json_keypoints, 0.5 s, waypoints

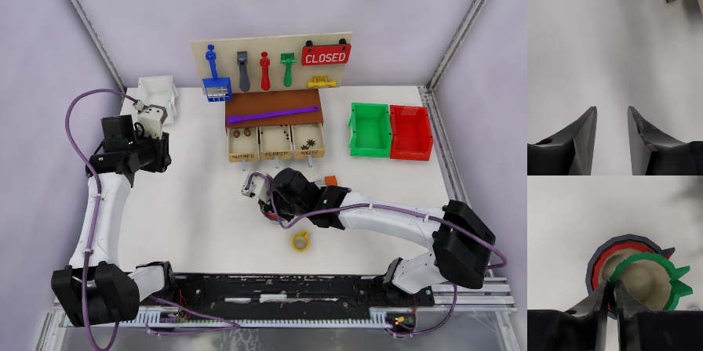R 208 14 118, 40 59 -70, 90 -38 20, 8. L 311 308 201, 68 -18 -71, -26 -97 0, 28. Camera -166 14 957, 49 3 -87, 1 -100 -3
{"right": {"points": [160.6, -56.4, 202.0, 195.7, 19.6, 114.8, 221.2, 8.9, 120.4]}, "left": {"points": [229.3, 329.7, 285.5, 305.3, 284.9, 200.8, 317.5, 331.0, 200.7]}}

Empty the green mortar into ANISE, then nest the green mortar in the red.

{"right": {"points": [160.5, -55.4, 187.6, 199.5, 18.8, 101.2, 217.6, 11.3, 105.2]}, "left": {"points": [229.5, 330.0, 285.8, 305.5, 284.9, 201.1, 317.7, 331.3, 200.9]}}
